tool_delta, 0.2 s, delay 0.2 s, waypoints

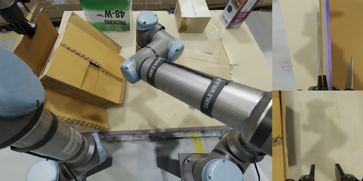R 42 618 418, 1 100 0, 100 -1 -10, 36. L -489 470 502, -5 100 1, 99 5 -10, 5. Camera 900, 1 90 44, 100 -1 0

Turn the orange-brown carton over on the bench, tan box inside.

R504474506500500500501 L497471526494500499495
